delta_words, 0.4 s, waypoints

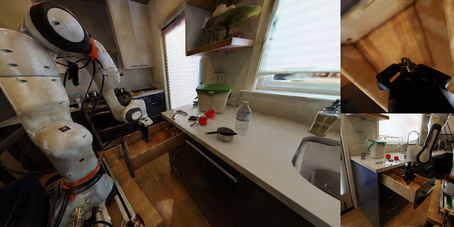R -229 489 601, -1 100 0, -5 0 100, 17. Camera 380, -4 41 91, 100 9 0

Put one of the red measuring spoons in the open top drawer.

R right 1 down 21 away 13 cw 1 tipright 1 close 17
